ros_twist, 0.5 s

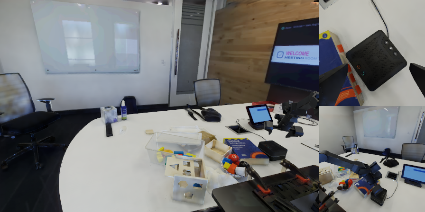R 429 -371 166, 36 -31 -88, -65 -76 0, 86. Camera -154 624 647, 89 -30 -34, -30 -95 4

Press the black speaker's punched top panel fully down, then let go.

finished: true
